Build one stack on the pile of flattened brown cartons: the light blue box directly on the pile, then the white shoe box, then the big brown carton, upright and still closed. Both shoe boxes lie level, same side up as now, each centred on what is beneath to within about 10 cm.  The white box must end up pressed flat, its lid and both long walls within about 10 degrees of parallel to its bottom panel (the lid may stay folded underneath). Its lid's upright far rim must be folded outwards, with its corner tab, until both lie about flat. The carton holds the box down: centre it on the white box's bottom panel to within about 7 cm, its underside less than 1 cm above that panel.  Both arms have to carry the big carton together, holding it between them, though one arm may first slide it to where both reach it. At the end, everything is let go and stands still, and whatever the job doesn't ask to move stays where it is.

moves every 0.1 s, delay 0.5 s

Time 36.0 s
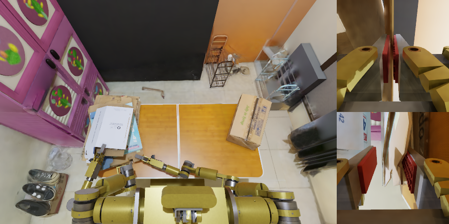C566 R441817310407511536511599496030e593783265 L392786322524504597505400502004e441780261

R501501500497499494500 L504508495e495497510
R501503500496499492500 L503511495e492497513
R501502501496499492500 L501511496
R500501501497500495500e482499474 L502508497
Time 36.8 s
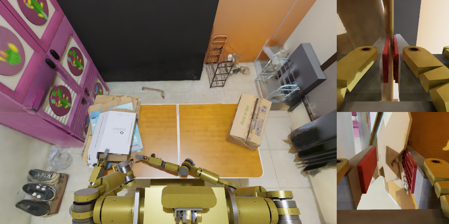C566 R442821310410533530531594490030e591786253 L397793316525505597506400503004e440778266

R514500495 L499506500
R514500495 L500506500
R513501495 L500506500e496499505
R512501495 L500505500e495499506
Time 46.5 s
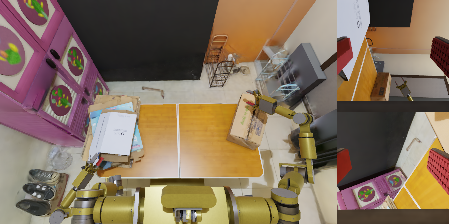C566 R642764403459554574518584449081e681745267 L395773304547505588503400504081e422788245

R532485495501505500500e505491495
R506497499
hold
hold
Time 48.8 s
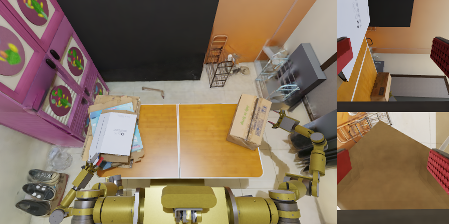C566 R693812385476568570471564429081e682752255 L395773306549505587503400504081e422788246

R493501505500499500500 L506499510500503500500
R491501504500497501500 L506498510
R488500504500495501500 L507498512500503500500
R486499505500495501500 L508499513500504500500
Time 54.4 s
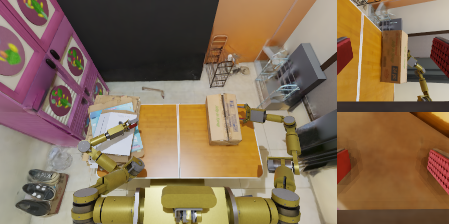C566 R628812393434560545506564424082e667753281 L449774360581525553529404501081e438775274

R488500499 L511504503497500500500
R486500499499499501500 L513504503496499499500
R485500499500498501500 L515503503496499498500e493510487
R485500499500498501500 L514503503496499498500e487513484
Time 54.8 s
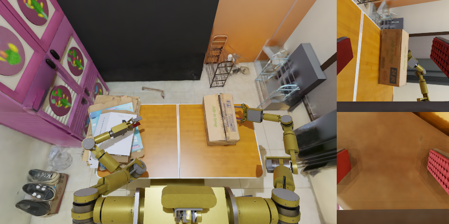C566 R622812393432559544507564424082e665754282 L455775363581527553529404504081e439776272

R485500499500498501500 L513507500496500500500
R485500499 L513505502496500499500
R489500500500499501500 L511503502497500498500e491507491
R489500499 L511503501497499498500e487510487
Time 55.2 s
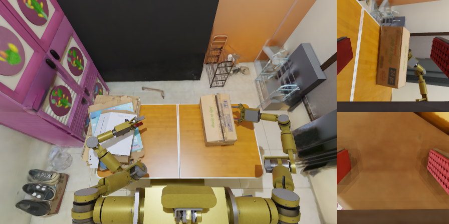C566 R617812393430558542508564424082e664755282 L459777364581528552527404509081e440777270

R486500499500498501500 L512507499496499499500
R485500499 L514506501495499498500
R486500500499499501500 L514505501495498497500e495506490
R485500499499498501500 L514504501495498497500e489509487
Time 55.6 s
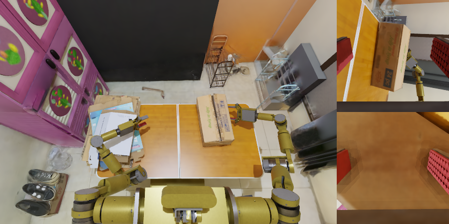C566 R611812393428557540509564424082e662756283 L465778365581529551525404514081e438780266

R485500499 L513507499495499498500
R489500500500499501500 L510504500497499499500
R489499500 L510503501496499498500e490505493
R487500499500499501500 L513504501495499497500e485507491
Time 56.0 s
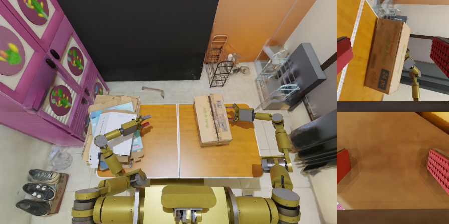C566 R605812392427556538510564424082e660757284 L471780366581529551521405522081e436782262

R485500499 L513507500495499498500
R485500499500498501500 L514505500495498498500
R485500499 L514504501496498498500e492504493
R485500499500499501500 L514504501496499497500e484506493
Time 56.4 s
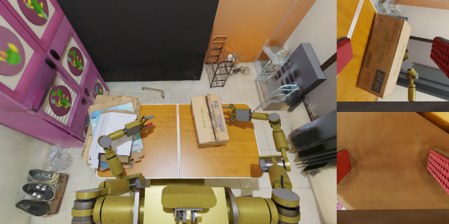C566 R600812392426556537510564424082e658757285 L475782366581530551518406527081e435784259

R489500499 L510507499496500499500
R489500499500499501500 L510505500496499499500
R487500499 L512504501496498498500e490504496
R485500499499499501500 L514504501495498497500e484505495
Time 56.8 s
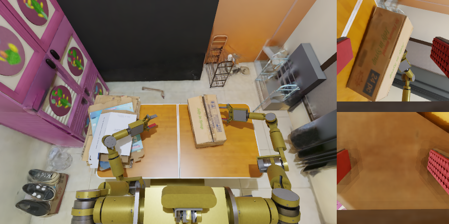C566 R594813392424555535511564424082e656758285 L480784367580531551514407535081e434785257

R485500499499498501500 L513507499495499498500
R485500499 L514505500495499498500
R486500499500499501500 L514504501495499498500e491502499
R489500499 L511503501497499498500e480504499
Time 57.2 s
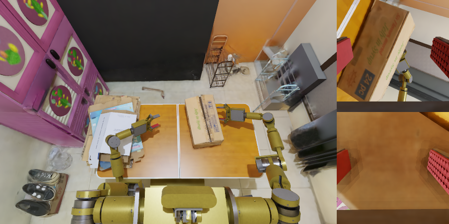C566 R589812392423554534511565424082e654759286 L486785368580531551509409541081e431786255

R496500495500499502500 L509506500497499499500
R501500491500498503500 L512506500495498498500
R502500490499498503500 L513505501495498497500e491501501
R503500490499498503500 L514504501495499497500e484502502
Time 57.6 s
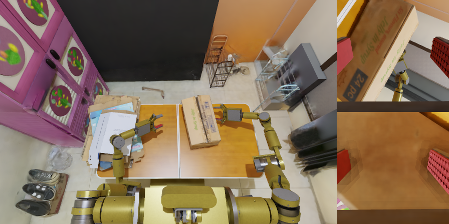C566 R583812391422553533512564424082e652760287 L491787368580533550506412548081e429787254

R503500489500498503500 L513507500495499499500
R503500489 L514505501495498498500
R502501492499499502500 L511502501497499498500e487501502
R502501492 L510503501497499498500e479502504
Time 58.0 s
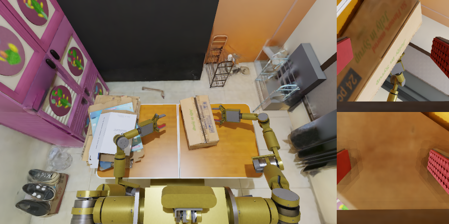C566 R581813388419550530512564424082e651761286 L497788369580532550500416554081e426788254

R502500491500499502500 L510508500496499499500
R502499489500498503500 L513507500495499498500
R503500489499498503500 L514505501495499497500e494500504
R503500490499498503500 L514504501495498497500e489500505
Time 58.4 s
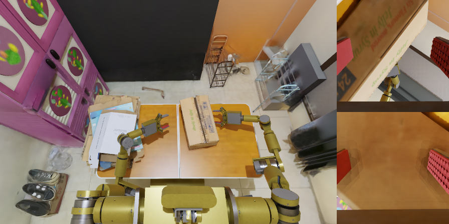C566 R582813384417548528512564424082e652762284 L501791369580534550498419559081e425788255

R503500490499498503500 L513507500496499498500
R502500493 L510504500497499499500
R501501497 L507506501
L508509501498500499500e487500504
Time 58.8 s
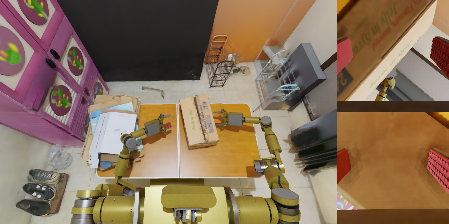C566 R583812379414545525511564424082e653763283 L507793370580534549493424565081e422788256

L509512500498500498500e483500505
L508513500498500500500
L509512500498499500500
L509510501498499499500
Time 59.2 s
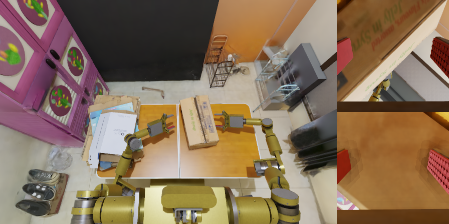C566 R583813377413543523511564424082e654764282 L510796370580535549490428568081e420788257

L507508500e490499504
L505508500e485499505
L504510499
L503509500
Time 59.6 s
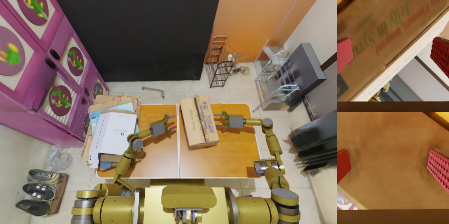C566 R583813376413543523511564424082e654764282 L513800371580535548489429570081e417788258

L503508500
L503508500e492499503
L502507500e490499504
L502506500
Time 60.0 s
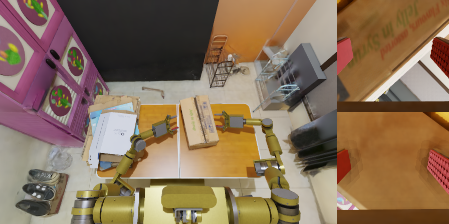C566 R583813376413543523511564424082e654764282 L517804371580535548488431571081e416788259

L502505500
L502505500
L502504500
L501504500
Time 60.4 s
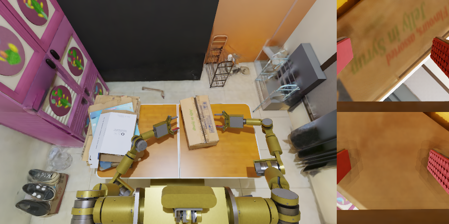C566 R583813376413543523511564424082e654764282 L518807371580535548488431571081e415788260

L501503500e493499503
L502503500e492499503
L501504499
L501503499
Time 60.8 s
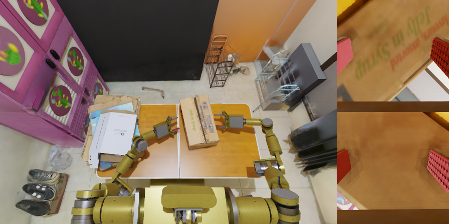C566 R583813376413543523511564424082e654764282 L518809371580536548488431571081e414787260

L501502500
L501502500
L501502500
L501502500
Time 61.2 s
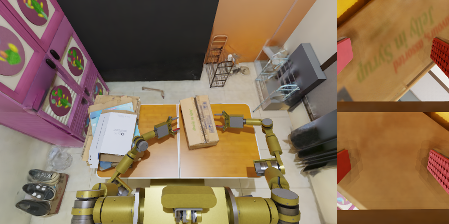C566 R583813376413543523511564424082e654764282 L519810371580535548488431571081e413787261

L501502500
L501502500
L501503500e495499503
L501502500e494499503
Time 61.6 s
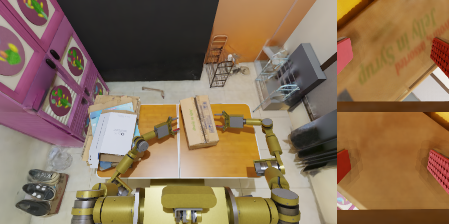C566 R583813376413543523511564424082e654764282 L519811371580535548487431571081e413787261

L501503500
L501502500
hold
hold
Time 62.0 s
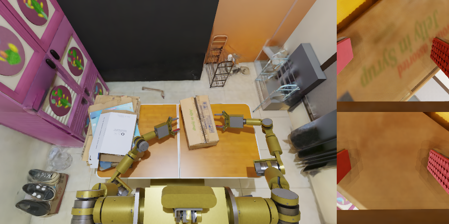C566 R583813376413543523511564424082e654764282 L520812371580535548488431571081e412787262

hold
hold
R499500500 L504500498500499500500
R498500499501499499500 L507499496
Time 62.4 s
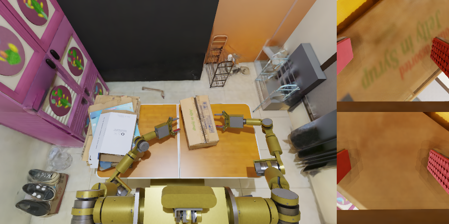C566 R583813376413543523511564424082e654764282 L520813371580535548488431571081e412787262

R498500499 L508499496499498499500
R497500500500498498500 L508500497
R498500500 L507500497
R498499500 L506500497500499500500
R498501499500499499500 L505500497
R498501500 L505500497500499500500e499501499
L505499498e497500501
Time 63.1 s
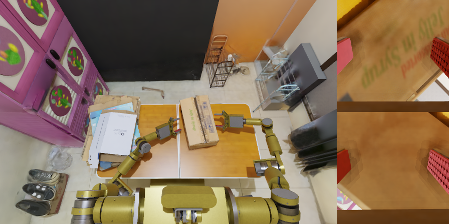C566 R583813376413544523512564424082e654764282 L523813370579535550486431571081e415788260

R499500500501500499500 L504500498
L503500498500499500500
R499499500500499499500 L503500498
R499501499 L503500498e497500501
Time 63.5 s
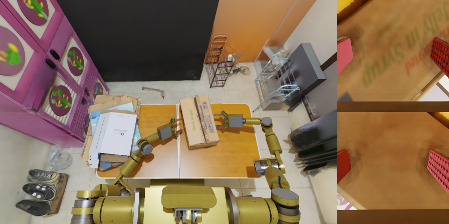C566 R583812376413545522514564424082e654763283 L525813369579535551485431571081e418788258

R499500500 L503500499e495500503
hold
R498500500 L501500500
R497500500 L502500500
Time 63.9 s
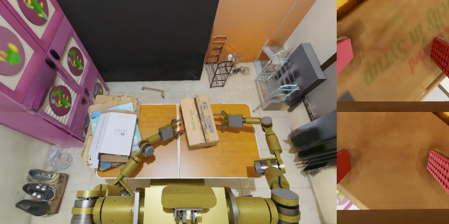C566 R582812376413545521515564425082e654763283 L526813368578535552484431571081e418789257

R497500499 L502500500
R497500499 L502500501e495499504
R498501499 L502500501e494499505
R498501500 L502500500
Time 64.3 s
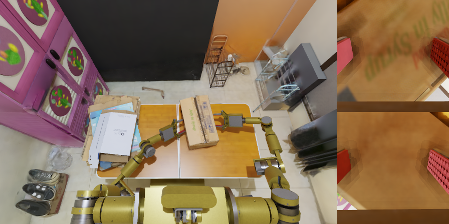C566 R582812376414546521516564425082e654763283 L528813367578535552484431571081e418789258

R497501500 L502500500
R497500499 L503500500
R497500499 L503500501
R497501499 L502500501e495499504
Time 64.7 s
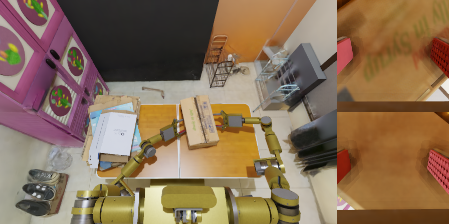C566 R581812376414546521516564425082e653763283 L529813368578535552483432571081e418788258

Le494499503
hold
hold
hold
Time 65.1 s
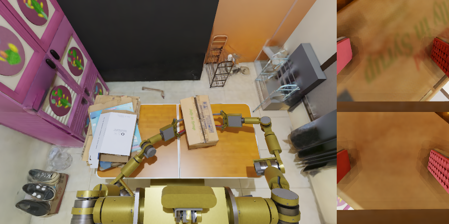C566 R581812377414546521516564425083e653763283 L528813369577535552483431571082e417788259

R498500499 L501500499
R498500499 L502500499
R498501499 L502500500
hold
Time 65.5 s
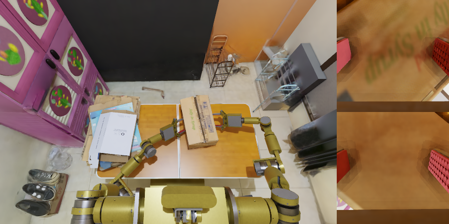C566 R580812377414546522515564425083e653763283 L528813369577535553483431571084e416788260

hold
hold
hold
hold
hold
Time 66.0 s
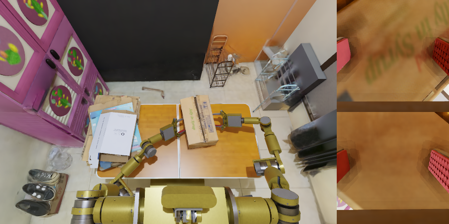C566 R580812377414546522515564425084e653763282 L528813369577536553483431571084e416788260

hold
R497495499 L499494499
R495489499 L497489499
R481481499500499501500 L483480500
R468474498500498502500 L470473500
R463471497501498502500 L465471501501501501500
R463472497501498502500 L465472501501502500500
R463472497500498503500 L464471502
R463472497 L464472501501502501500
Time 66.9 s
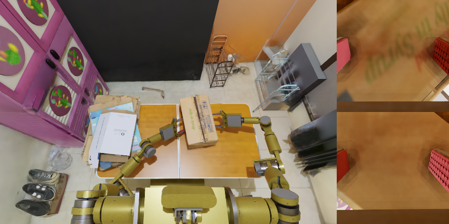C566 R577809377414546522515563424084e653764282 L525809369577536552484432572084e413787261

R463471498501499502500 L465471501
R463471497501498503500 L464471502
R463471497500498503500 L464472501501502500500
R463471498 L465471501
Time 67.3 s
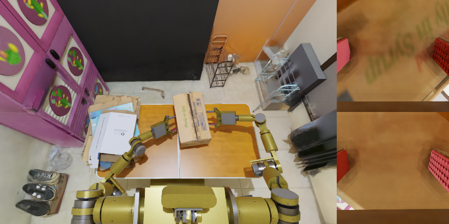C566 R564799376412543520514563424084e650765283 L512799369578536551485432572084e402786263

R463470497501499502500 L465471502501502501500e471483506
R463470497501498503500 L464471502
R463471497500498503500 L464470502
R463471497 L464472502501501500500
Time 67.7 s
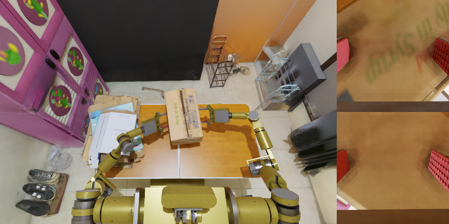C566 R549787376410540519512563423084e645765286 L497787369579536550486432572084e387780266

R478483498 L479484501
R493494499 L494495501
hold
hold
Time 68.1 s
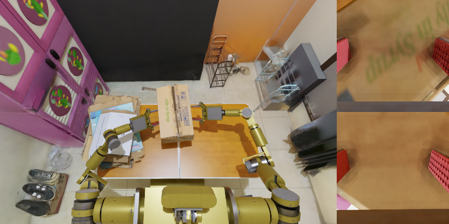C566 R534775375409537518510563423084e639763291 L483774370580536548488432572084e375773269

hold
hold
hold
hold
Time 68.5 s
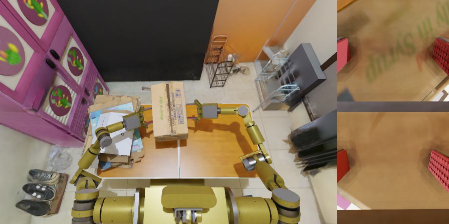C566 R527768375408536517510563423084e636761294 L475769370580536548488431572084e368768269

R493500497 L495500498
R487501496501500501500 L490500497500501501500
R485501495 L487501497
R485501494 L487500497
R485501494 L487501496500501500500
R485501495 L488501496
R485501495501500500500 L488501497
R490500496 L493500498
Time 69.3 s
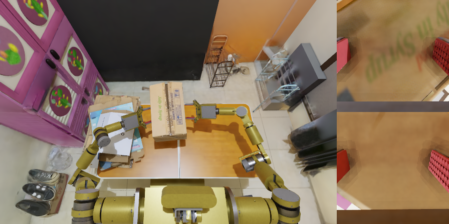C566 R524769374408535518509563423084e634762294 L472768370580536547489431572084e366767268

R490500495 L492500498500501501500
R487500495 L489500497
R485501494500500501500 L487500497
R485500495 L487501496501501500500
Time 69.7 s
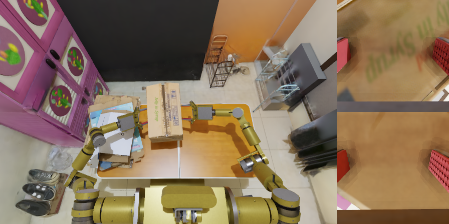C566 R518769373408535519508564423084e632763293 L467768369580537547490431572084e362764266

R485501494 L487501496
R485501494 L487500497500501501500
R485500495501500500500 L488501497
R485500495 L488500497
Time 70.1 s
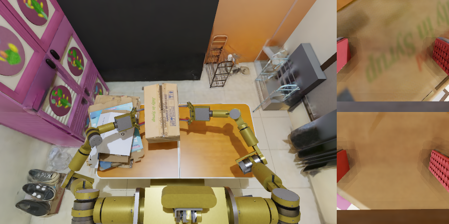C566 R514769372408534519508563423084e630764293 L462768368580537546491431572084e359763264

R485501494501500500500 L487500496501502500500
R485500494 L487501496
R485500494500500501500 L487500497e499501495
R485501494 L487500497
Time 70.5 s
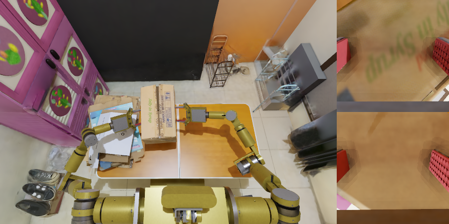C566 R507770370408534520507564423084e627766293 L456769367581538545492431572084e356761261

R485501494 L487500497500501501500
R485500494 L488501496
R485500494501500500500 L488500497
R485500494 L487500497
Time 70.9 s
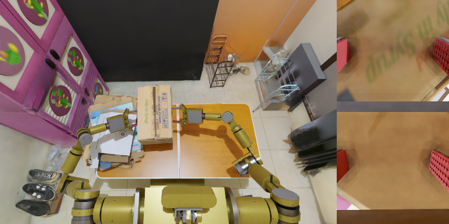C566 R501770369408533521505564423084e624767292 L450768365581537545493430572084e354759259

R485500494 L487500497
R485500495501500500500 L488500497500501500500
R485501495 L487500496
R485501494 L487500496
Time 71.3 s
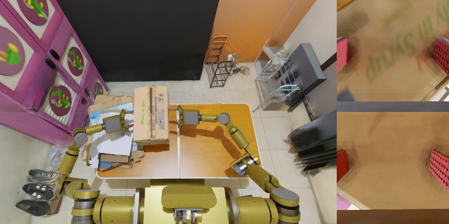C566 R496771367408533521504563423085e620767292 L445769364581538544494431572084e353759257

R485500494501500500500 L488500497500501501500
R485500494 L488500497
R485500494501500500500e499497503 L488500497e501502498
R485500494e500497504 L487500496e502503498
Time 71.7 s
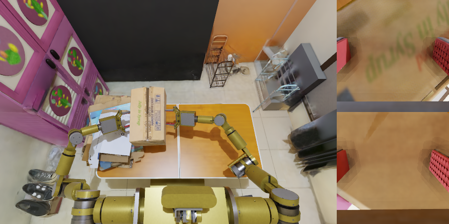C566 R491771366408532522504563423085e618768292 L440769363582538544494431572084e351758255

R485502493 L488500497500501500500
R485501494501500501500 L488500497
R485500494 L487500497
R485501494e498496505 L488500496500501500500
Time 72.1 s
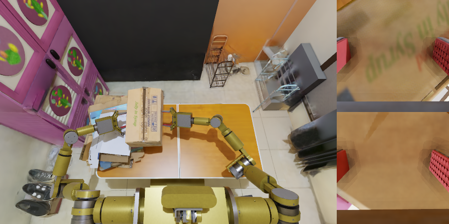C566 R485772364408532523503563423085e615768291 L434769362581539543496431572084e350757253

R485500494e499494507 L488500496
R486501494501500500500 L488500497500501500500
R485500494 L488500497
R485500494 L488500497
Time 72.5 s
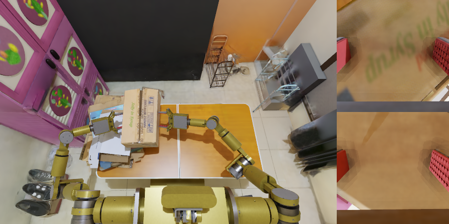C566 R479772362408531524502563423085e613768292 L428769361582540542496431572084e350757252

R485501494e496494506 L487500496500501500500
R485501494500500500500e498493507 L487500496
R485501494 L488500497
R485500494501500500500 L488500497500501500500
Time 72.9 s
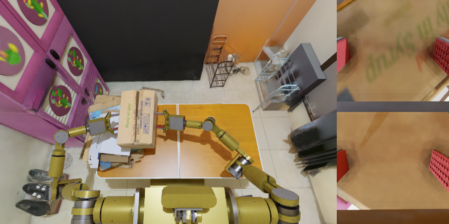C566 R474773361408531524501563423085e611767293 L422770360582540541497431572084e349756251

R485500494 L488500497
R485500494e495494505 L488500497501501501500
R485500494501500500500e495493506 L488500496
R486501494 L488499496
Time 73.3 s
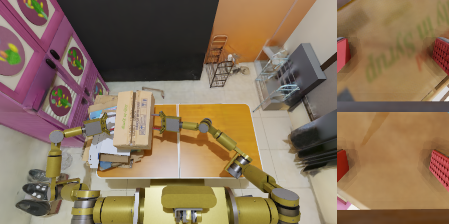C566 R468773359408530525500563422085e609765294 L417770358582540541498431572084e348755250

R485500494 L488500496500502500500e501500503
R485499494501500500500 L488500497e501500504
R485500494 L488499498
R485500494501500500500 L488500497
